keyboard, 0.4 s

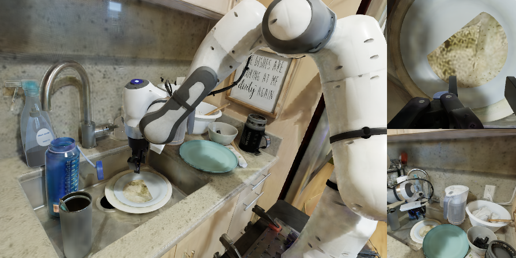R -123 488 691, 5 97 23, -17 23 -96, 49. Camera 652, 7 40 91, 99 -17 0

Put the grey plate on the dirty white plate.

> a1 f1 s1 x1
